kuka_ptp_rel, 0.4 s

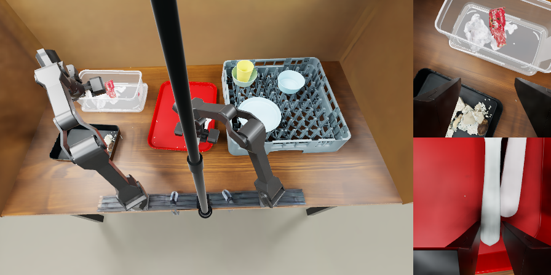R joints 45 120 84 -53 0 61, 271 25 16, 0 0 -100, -27 -96 0, 23. L joints 31 99 97 -58 6 11, 374 453 226, 47 16 -87, 32 -95 -1, 60. Camera -181 -22 859, 48 0 -87, -2 -100 -2

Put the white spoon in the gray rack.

R: PTP_REL {A1 0.05, A2 -1.26, A3 1.02, A4 -1.90, A5 0.17, A6 0.02}
R: GRIP(0.0)
L: GRIP(60.2)
